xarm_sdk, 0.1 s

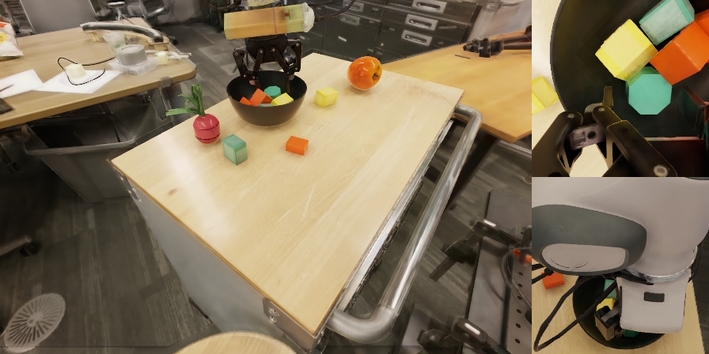R 699 -47 45, -11 -8 -99, 79 59 -13, 62. Camera 359 392 313, 46 -54 -70, -78 -63 -2
arm.set_servo_cartesian([699.2, -46.6, 44.5, -172.4, -0.1, 126.8])
arm.set_gripper_position(602)

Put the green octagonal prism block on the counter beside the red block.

arm.set_servo_cartesian([704.2, -47.4, 37.8, -172.7, 0.2, 126.8])
arm.set_gripper_position(599)
